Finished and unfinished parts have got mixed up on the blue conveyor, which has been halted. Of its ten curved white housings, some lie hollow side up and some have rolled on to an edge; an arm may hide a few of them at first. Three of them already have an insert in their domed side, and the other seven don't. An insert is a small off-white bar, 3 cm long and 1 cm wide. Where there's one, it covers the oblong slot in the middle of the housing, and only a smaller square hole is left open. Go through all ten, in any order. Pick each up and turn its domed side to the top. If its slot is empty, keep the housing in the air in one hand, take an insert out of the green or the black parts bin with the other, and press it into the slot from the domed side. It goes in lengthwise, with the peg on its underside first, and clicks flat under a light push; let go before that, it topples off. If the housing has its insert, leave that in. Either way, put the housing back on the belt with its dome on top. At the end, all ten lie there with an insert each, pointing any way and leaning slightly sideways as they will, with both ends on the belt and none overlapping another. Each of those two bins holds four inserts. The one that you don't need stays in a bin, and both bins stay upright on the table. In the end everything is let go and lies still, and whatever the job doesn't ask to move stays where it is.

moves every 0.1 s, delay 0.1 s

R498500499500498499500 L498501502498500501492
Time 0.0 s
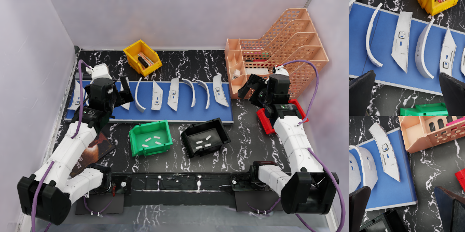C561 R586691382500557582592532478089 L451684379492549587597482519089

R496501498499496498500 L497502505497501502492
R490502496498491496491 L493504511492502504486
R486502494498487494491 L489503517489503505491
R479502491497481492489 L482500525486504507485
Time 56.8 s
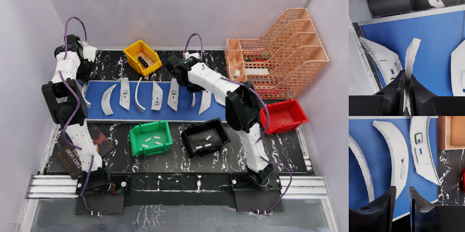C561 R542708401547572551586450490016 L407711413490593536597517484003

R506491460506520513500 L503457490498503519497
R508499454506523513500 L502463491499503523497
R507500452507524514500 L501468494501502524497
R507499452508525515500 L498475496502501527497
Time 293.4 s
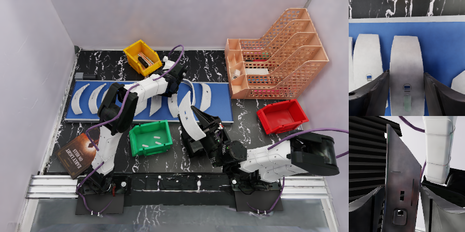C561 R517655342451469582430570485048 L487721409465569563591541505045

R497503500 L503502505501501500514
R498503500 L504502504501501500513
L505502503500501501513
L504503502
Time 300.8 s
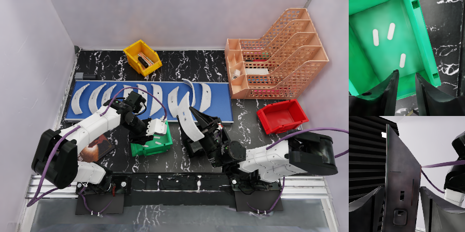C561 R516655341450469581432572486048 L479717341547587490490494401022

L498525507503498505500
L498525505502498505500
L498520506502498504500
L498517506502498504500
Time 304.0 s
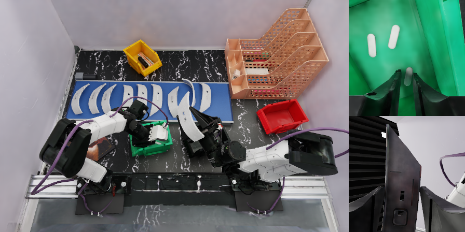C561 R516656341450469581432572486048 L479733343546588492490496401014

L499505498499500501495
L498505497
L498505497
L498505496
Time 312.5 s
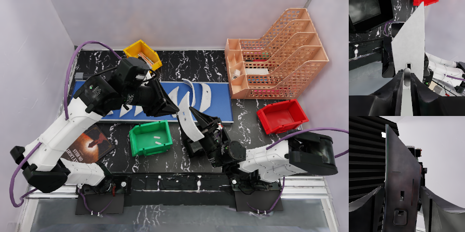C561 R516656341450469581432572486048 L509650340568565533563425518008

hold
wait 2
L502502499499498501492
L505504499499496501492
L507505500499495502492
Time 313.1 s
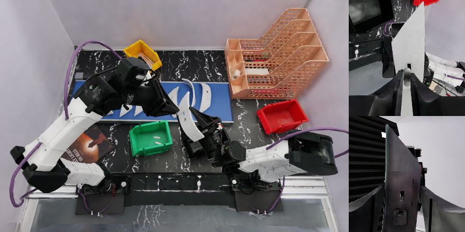C561 R516656341450469581432572486048 L509650340568565533564425517008

L508506502498494501492
L508506505498492501492
L508505506498491500492
L508503506499492499492
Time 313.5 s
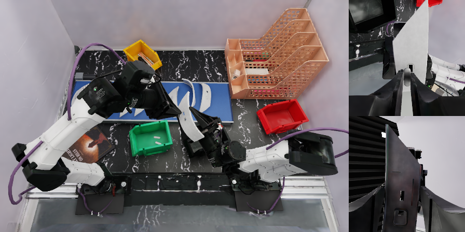C561 R516656341450469581432572486048 L511652339565567534565427519008

L506501507499494499492
L504499507500495498492
L503498506500496498492
L503498505500497498492
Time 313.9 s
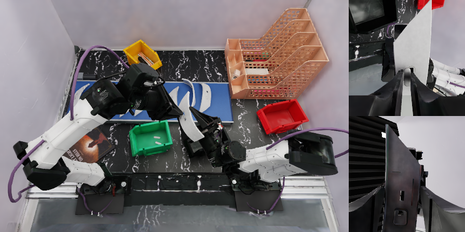C561 R516656342450469581432572486048 L512653339564568536565427521008

L502498505500497498492
L502498504
L502499503
L501500502
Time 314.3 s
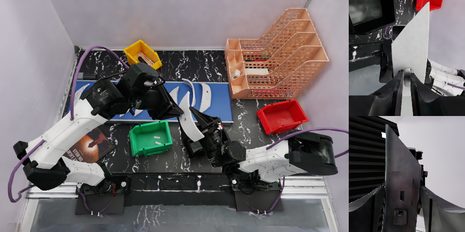C561 R516656342450470581432572486048 L513653340564567537564427522008

hold
hold
hold
hold
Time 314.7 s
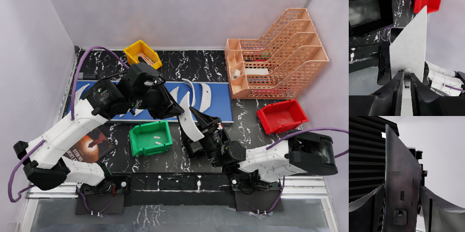C561 R516656342450470581432572486048 L513652341564567538563426523008

L500502499499500501492
L501504500
L501506501498500502492
L501507502498500503492
L502508501498500503492
L503509499497501503492
R499496499 L503510498497501503492
R498494498501498501490 L504511498496502503492
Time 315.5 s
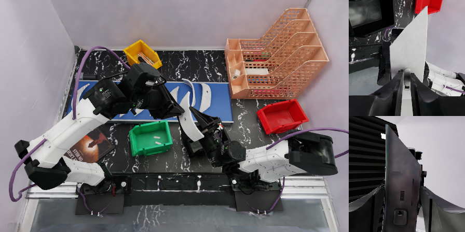C561 R516656342451470582433573486048 L513653341563567538564427524008

R496492497501497502490 L505513497495502503492
R494489496502497502490 L507516496495503504492
R491483494503495503490 L509520494493504505492
R488479492505494504490 L511525492492505506492
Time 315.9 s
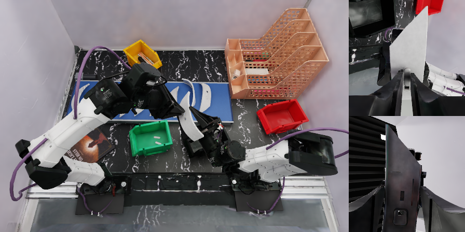C561 R516657342451471582433573486048 L513654342563568538564427524008

R485474490506493504490 L513530490490506506492
R481469487507491505490 L515532486488508507492
R482468487507491505490 L514529485489508506492
R483467487507491506490 L514528485489508505492
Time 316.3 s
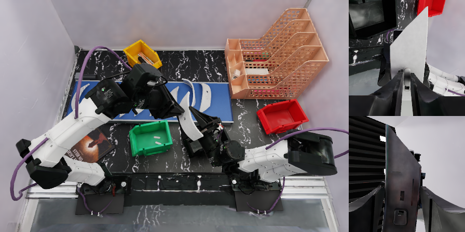C561 R516657343452472583433573486048 L513655342562568539565428524008

R484468486508491505490 L513527484488508505492
R484468486508491505490 L513527484488508505492
R484468486508491505490 L513527484488508505492
R484468486508491505490 L513527484488508505492
R489476488506493504490 L508515487492506502492
R493482490505494504490 L503506489495504500492
R495483491504495503490 L502503490496504500492
R498488492503496503490 L500499492497503499492
R500491493502497502490 L498495493499502498492
R502494494502498502490 L496491494500501498492
R504496495 L494487495501501497492
R505498496501499501490 L493485496502500497492
R505499496 L492484496502500496492
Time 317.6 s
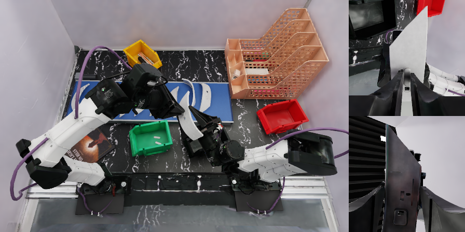C561 R516657343451472583433573485048 L513654342562568539565427524008

R505500497 L493485495502500497492
R505500498 L493485495502500497492
R504499498 L495488495501500497492
R502497497500500501490 L496491495500501498492
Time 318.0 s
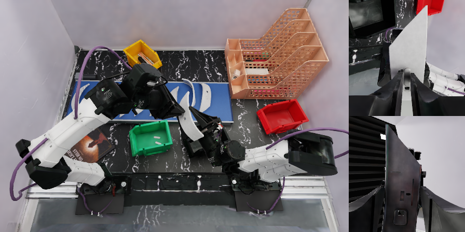C561 R516657343450471582433573485048 L514654342563568539565427523008

R501495497 L498493494
R500494497501499501490 L499495494499502499492
R500494497 L499495494
R500494497 L498495495
R500494497 L498495495
R500494497 L498495496
R500494497 L498495495
R500494497 L498495496
R500495497 L498495495
R500495498 L498496496
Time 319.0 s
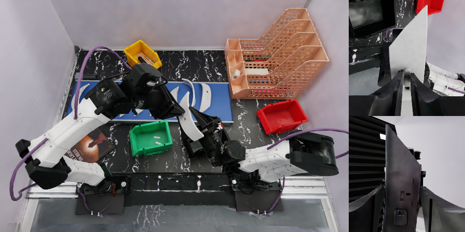C561 R516657342450471582433573485048 L514654341563568538564427523008

R500496499 L498497497
R501496499 L498497498
R501496500 L498497499
R501497500 L499497499
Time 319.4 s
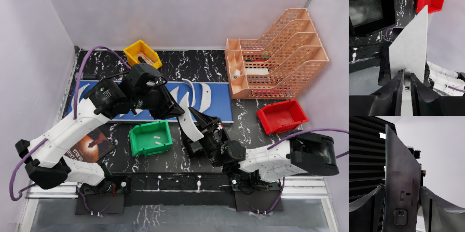C561 R515656342449471581433573485048 L513654341563568537565427523008

R501497501 L499498499
R502498501
hold
R502500501
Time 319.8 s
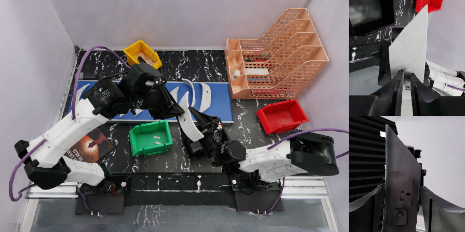C561 R515655341449470581433573485048 L513653340564567538564427523008

R502500502
R502500502
R502500502
R502500501
R502501501
R502501502
R502501502 L500501500500499500514
R501501501 L500501500500500500508
R501501501 L500501500500500500507
R500503501
R499503501
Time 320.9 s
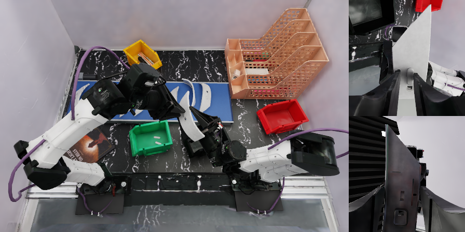C561 R516655341450469581432572485048 L513653340564568537564427523017

R499503501
R499503501
R500503501 L491491499503497501500
R500504502 L481482498505495501500
R500504502 L478478493508491501500
R500504501 L478476491509488501500
R498504499 L487484489512485503500
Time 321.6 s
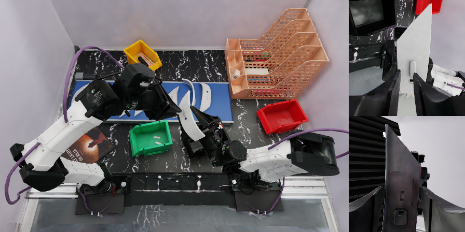C561 R516654342451469581431571486048 L509649338562567542564426523016

R497505499 L493494494513482505500
R497505499 L500501501513481506500
R497505499 L504502507513481505500
R497505499 L502501513510483503540
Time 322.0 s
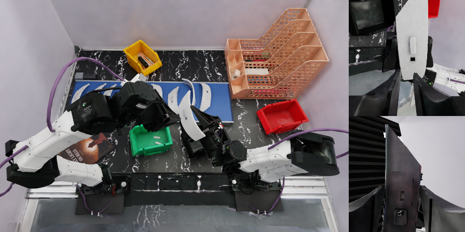C561 R516654342451469581431571486048 L509647330557563553565426518016

R497505499 L500502516507486503540
R497505499 L498502516504489502540
R497504498 L499501512503493502525
R497503499 L500501509502495501520
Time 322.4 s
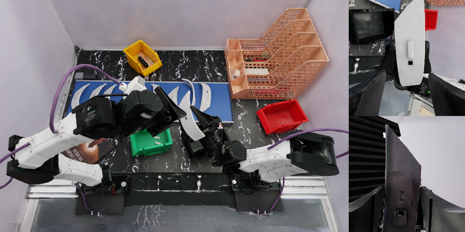C561 R516655342451469581431571486048 L509647331551560561564426519065

R498502499 L501501508501496501509
L501501507501497501500
L501500505
L500499503
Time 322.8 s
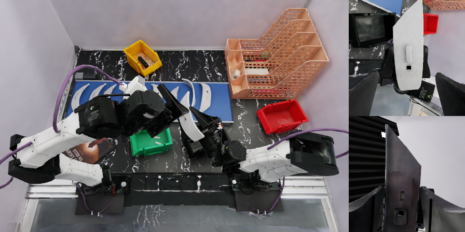C561 R516655341450470581432572485048 L510647333549560563564426520079

L499497502
L499497501
L505503503500498499500
L511508503501498500500
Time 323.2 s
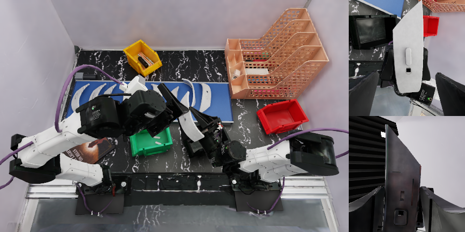C561 R516655341450470581432572485048 L510648334548560564565427521079

L514511504
L516514502
L516515501500499500500
L514514499
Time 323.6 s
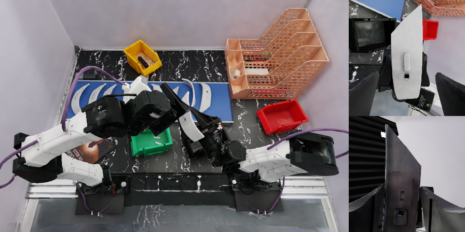C561 R516656341450470581432572485048 L512649336545560566564427522079

L514512498
L513513498
L512512497
L510510496500503500500
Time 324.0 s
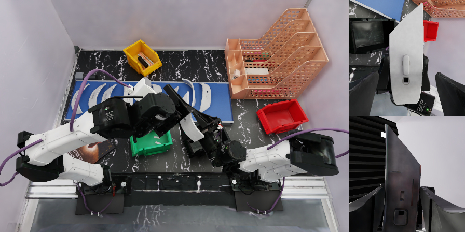C561 R516656341450470581432572485048 L514651336545560566563426523079

L508507493499505500500
L506505494499504500500
L506506493499504500500
L506506492499505500500
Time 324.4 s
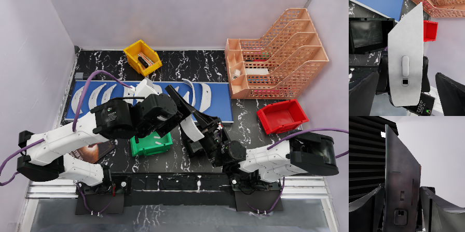C561 R516656341450470581432572485048 L515652336545559567563426523079

L506506493499505500500
L505506493499504501500
L505507492499505501500
L504506493499504501500
L503505495499504501500
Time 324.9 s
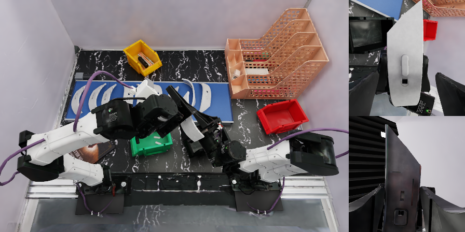C561 R516656341450470581432572485048 L516653335546559566563426523079

L501501497
L500499498
hold
hold
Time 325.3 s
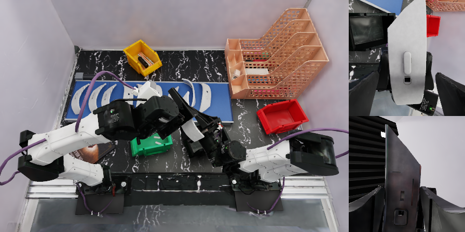C561 R516656341450470581432572485048 L517654334548560564565427521079

L499498500
L499498501
hold
hold
L500499500500499500460
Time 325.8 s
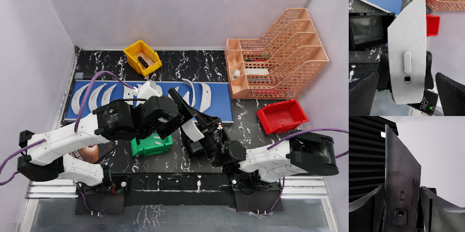C561 R516656341450470581432572485048 L517654334548560564564426521079

L500499500500499500460
L499499500500499500460
L499499501500499500460
L499499501500499500460
